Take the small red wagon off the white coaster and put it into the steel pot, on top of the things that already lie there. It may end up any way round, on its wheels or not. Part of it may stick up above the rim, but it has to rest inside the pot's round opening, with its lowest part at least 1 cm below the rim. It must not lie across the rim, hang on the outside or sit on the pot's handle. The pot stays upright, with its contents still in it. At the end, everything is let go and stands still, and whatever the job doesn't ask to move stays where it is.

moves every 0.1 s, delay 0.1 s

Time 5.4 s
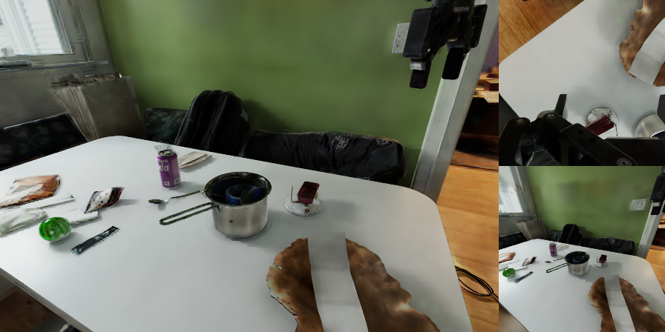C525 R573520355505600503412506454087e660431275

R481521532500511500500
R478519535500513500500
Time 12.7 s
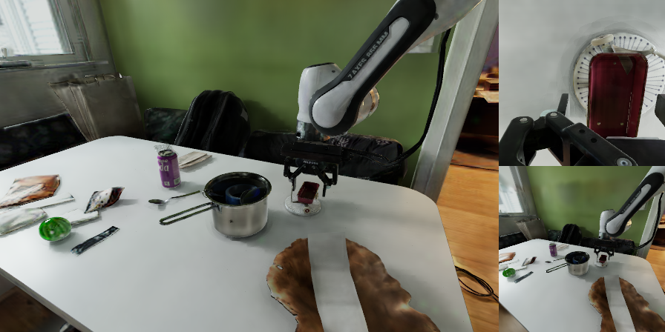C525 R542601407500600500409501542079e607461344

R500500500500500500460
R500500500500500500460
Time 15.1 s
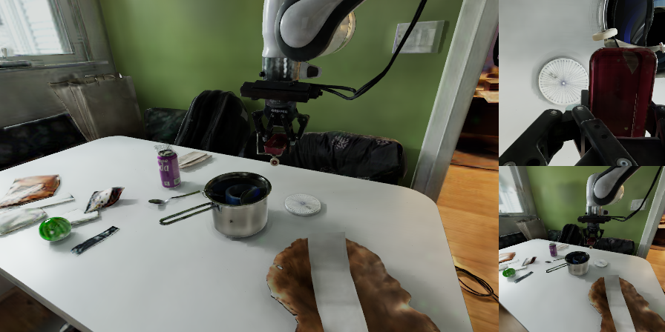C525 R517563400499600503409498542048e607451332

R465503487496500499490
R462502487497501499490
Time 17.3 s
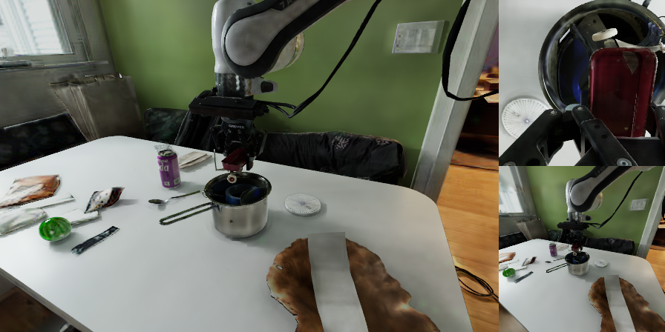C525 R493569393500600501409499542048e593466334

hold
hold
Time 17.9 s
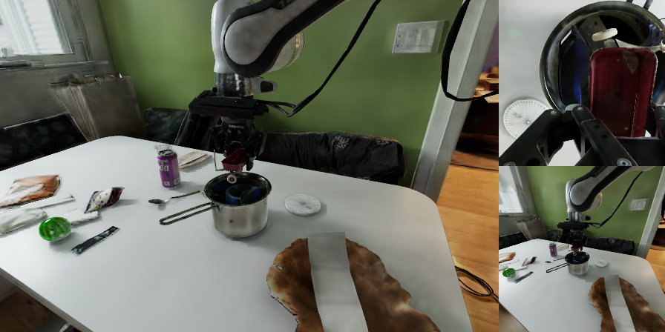C525 R493569392500600500409500542048e593467335

hold
hold
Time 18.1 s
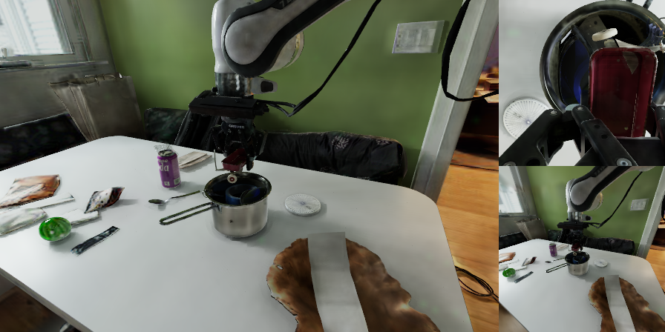C525 R494569392500600500409500542048e593467335

R499508499
R499516499
R499522499
R498524500
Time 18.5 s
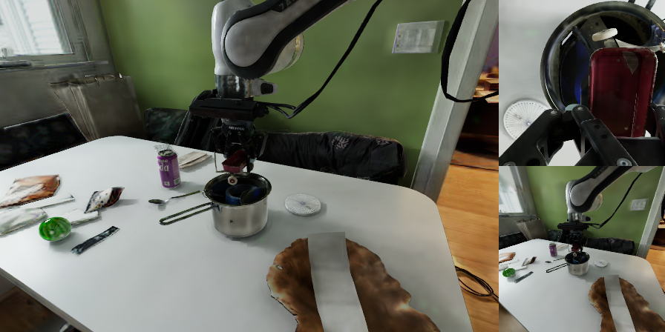C525 R494570392500600500409501542048e593467335

R496522501
R495515502
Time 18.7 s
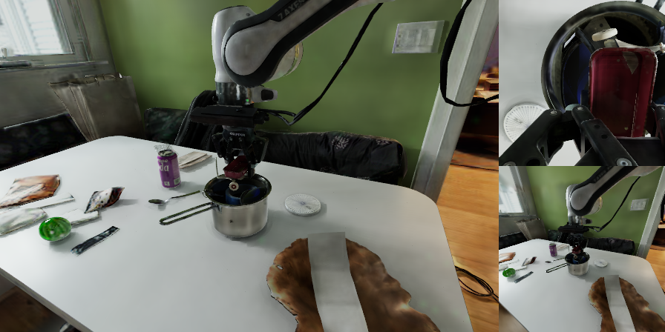C525 R494575391502600499409502542048e592469335

R495511502
R495509503
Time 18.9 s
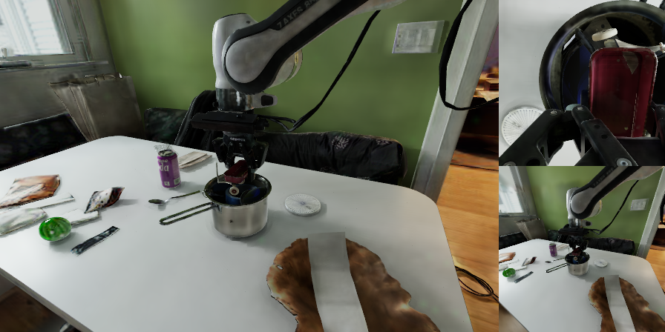C525 R494577391502600498409502542048e591470336

R495509503
R495511503
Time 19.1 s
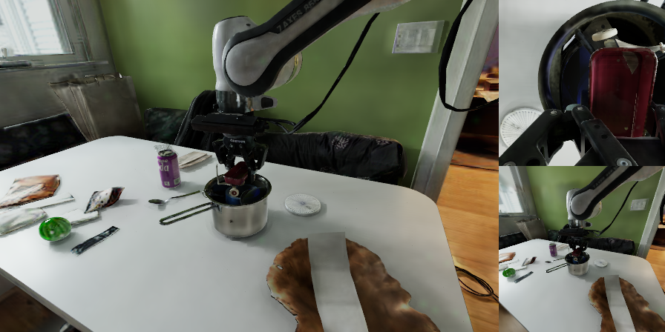C525 R494578391502600498409502542048e591470336

R495512503
R495511503
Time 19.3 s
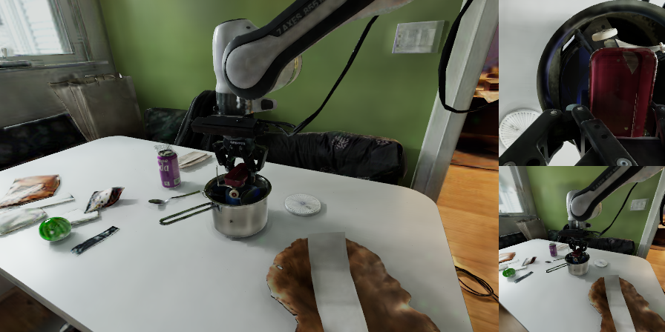C525 R494580391501600498409502542048e591471336

R496508503
R496504503
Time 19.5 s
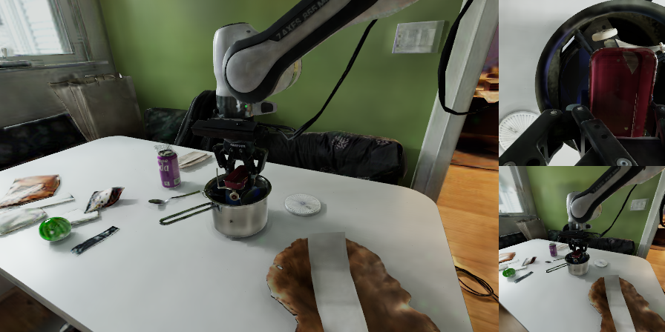C525 R494581391501600498409502542048e591471336

R495502503
R496501503
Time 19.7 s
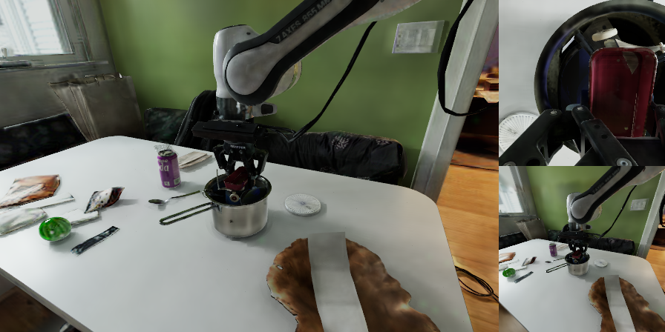C525 R494582391501600498409502542048e591472336

R496501503
R497501502
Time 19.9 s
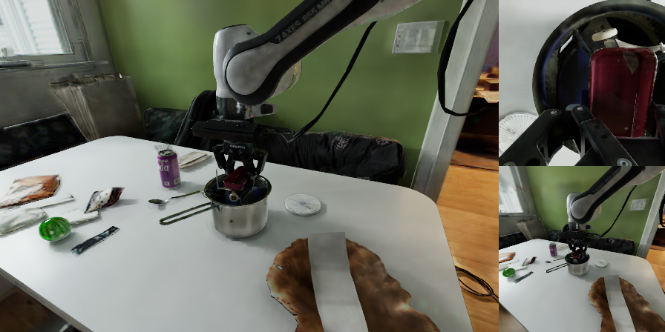C525 R494581392501600499409501542048e591472336

R499502501
hold
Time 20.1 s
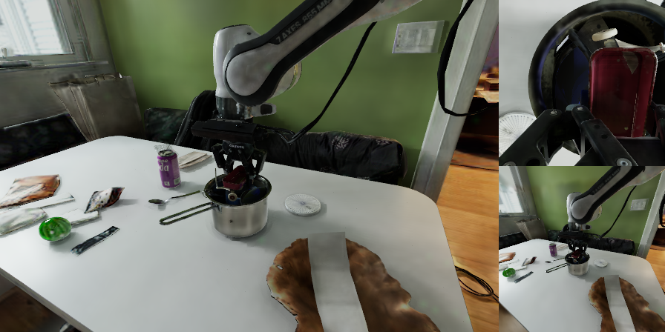C525 R493581392500600499409500542048e590472336

hold
hold
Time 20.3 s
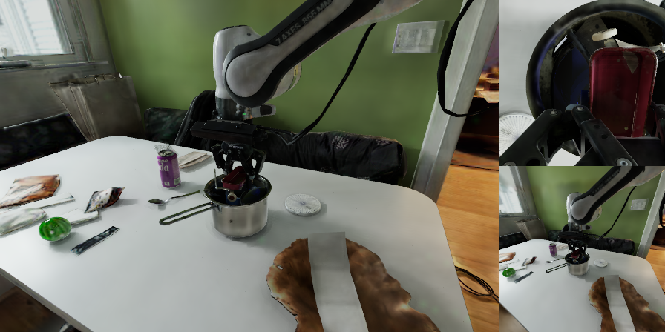C525 R493582392500600500409500542048e590472336

R502500500
R502500500
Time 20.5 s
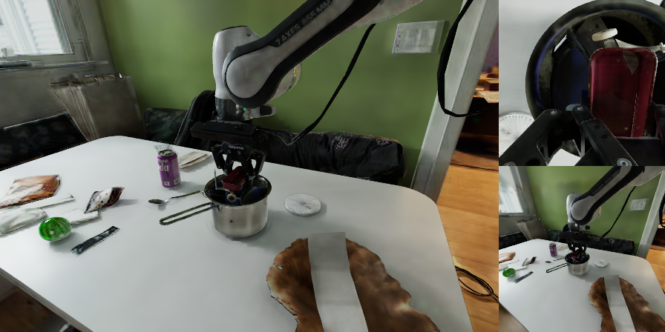C525 R493582392500600500409500542048e590472336

R502499500
hold
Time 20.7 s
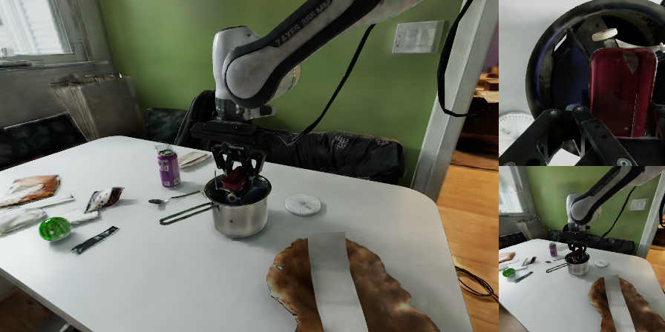C525 R493582392500600500409500542048e590472336

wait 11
R501500499499500500539
R500500499499500500539
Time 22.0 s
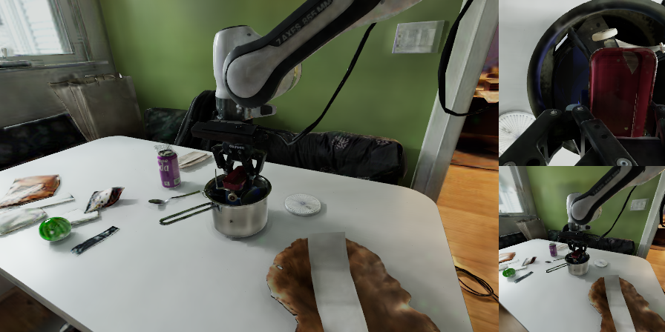C525 R493582392500600500409500542048e590472336

R500501499499500500539
R500501499499500500532
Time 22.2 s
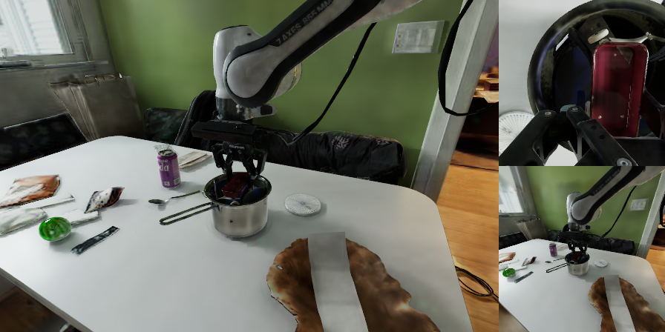C525 R493582392500600500409500542060e590472336

R500501499499500500522
R500501499499500500513
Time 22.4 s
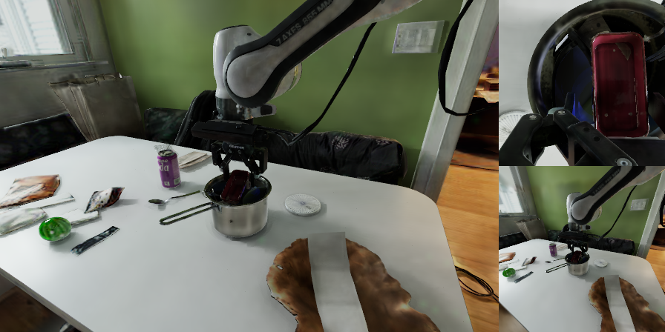C525 R493582392500600500409500542078e590472336

hold
hold
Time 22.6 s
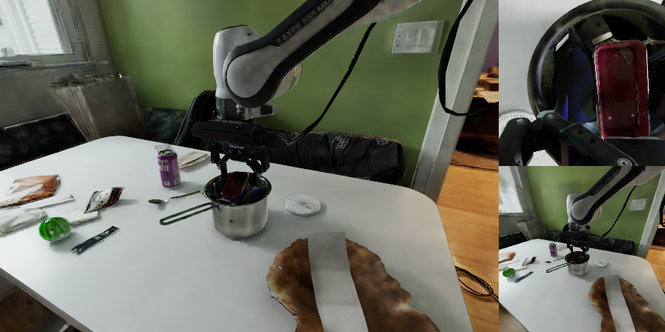C525 R493582392500600500409500542087e590472336

hold
hold
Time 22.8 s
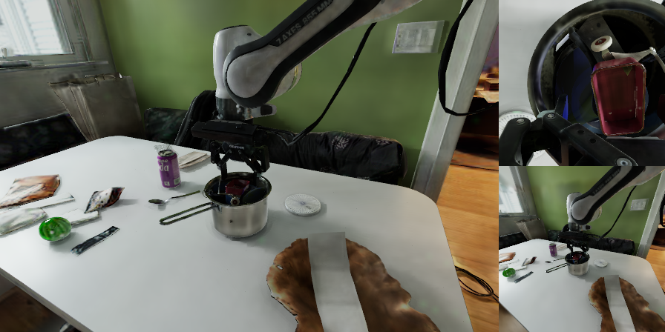C525 R493582392500600500409500542087e590472336

hold
hold
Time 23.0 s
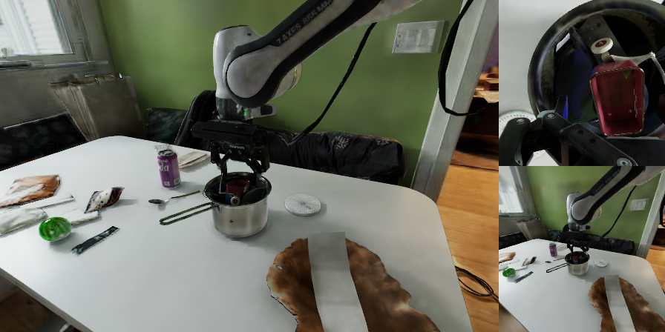C525 R493582392500600500409500542087e590472336

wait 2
R500485499
R500470500
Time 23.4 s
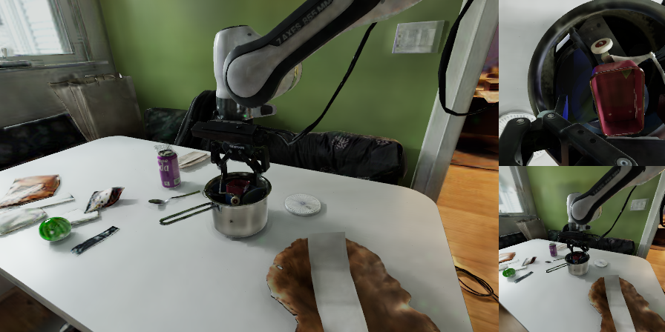C525 R493582392500600500409500542087e590471336

R500449500
R501431500
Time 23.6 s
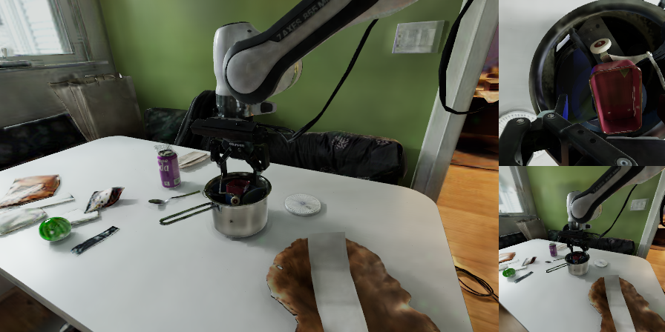C525 R493579392500600500409500542087e591470336

R500421500
R501418500
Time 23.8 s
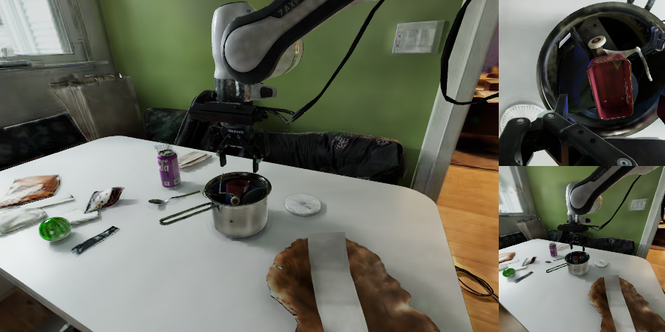C525 R493572392500600500410500543087e592468335

R501443500
R501468500
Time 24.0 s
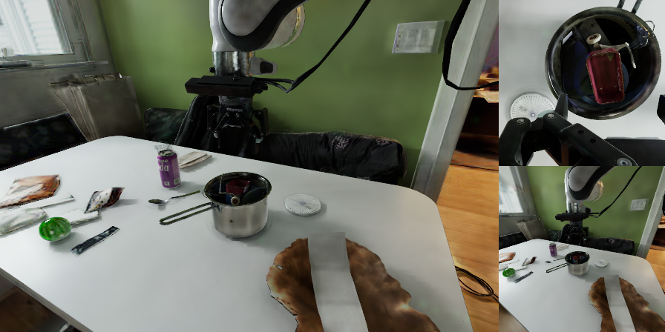C525 R493557392499600500410500543087e595463333

R500491501
R499502502
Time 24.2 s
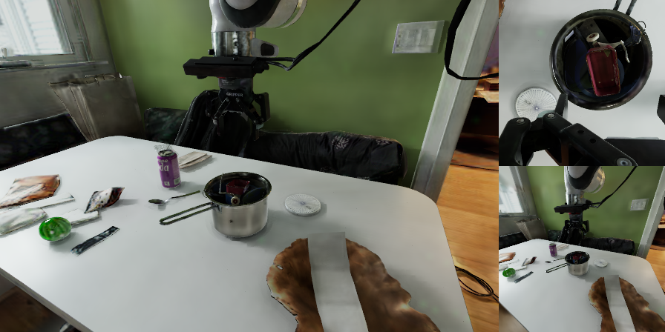C525 R493551392499600500410499543087e596460332

R499503502
R499503502
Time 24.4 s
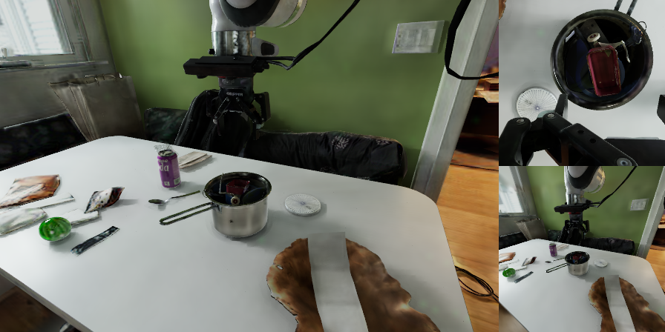C525 R493551391500600500410500543087e596460332

R498502503
R498500503
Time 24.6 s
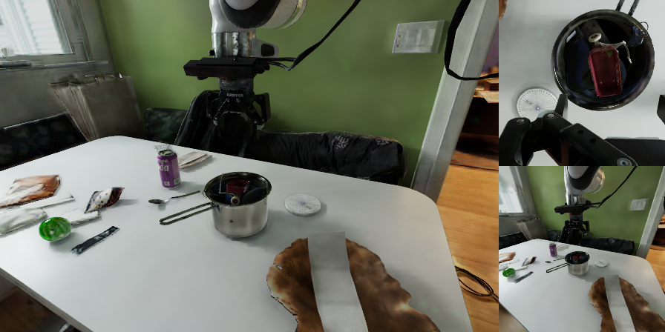C525 R494552391500600500409500542087e596461332

R497499503
R497499502
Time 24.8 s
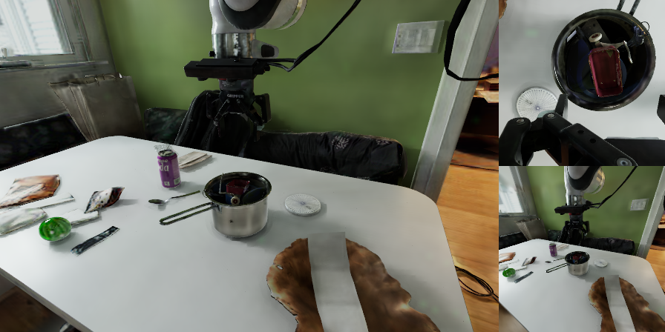C525 R494552392500600499409500542087e596461332

R498499502
hold
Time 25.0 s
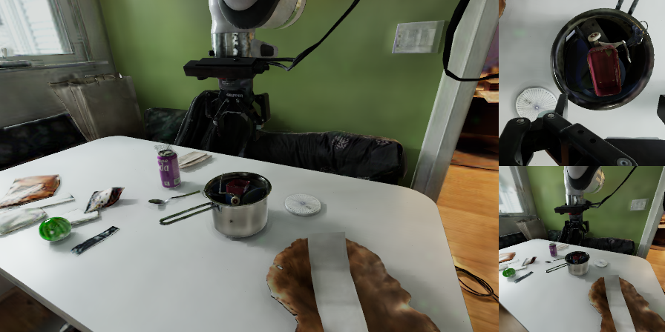C525 R493552392500600499409500542087e596461332

hold
hold
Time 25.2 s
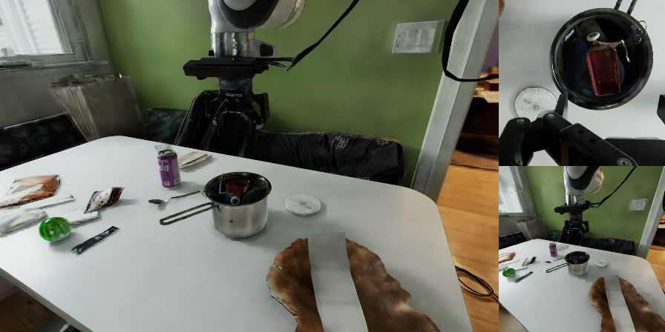C525 R493552392500600499409500542087e595462332

hold
hold
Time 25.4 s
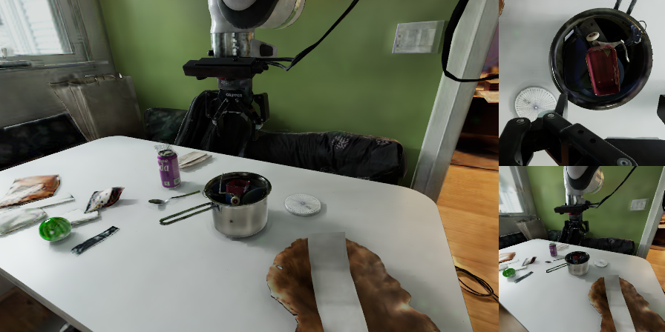C525 R493552392500600499409500542087e595462332

hold
hold
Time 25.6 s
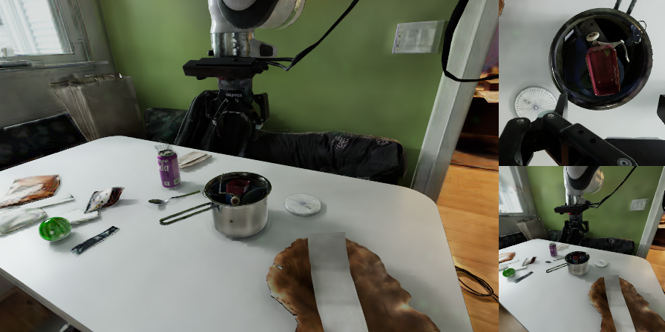C525 R493552392500600499409500542087e595462332

hold
hold
